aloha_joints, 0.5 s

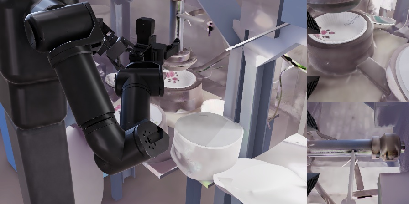R joints -7 -43 38 -138 -36 18 -22, 435 -8 237, 82 58 0, 58 -82 0, 71. L joints -4 61 -24 -123 -34 2 -43, 434 170 56, 52 -47 -71, -59 41 -70, 70. Camera -279 -1039 722, 47 73 -50, 84 -54 0
[-0.077, 1.071, -0.427, -2.155, -0.595, 0.034, -0.751, 0.74, -0.125, -0.745, 0.664, -2.414, -0.628, 0.308, -0.376, 0.75]

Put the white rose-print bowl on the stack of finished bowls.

[-0.100, 1.059, -0.472, -2.158, -0.680, 0.039, -0.775, 0.76, -0.125, -0.745, 0.664, -2.414, -0.628, 0.308, -0.376, 0.76]
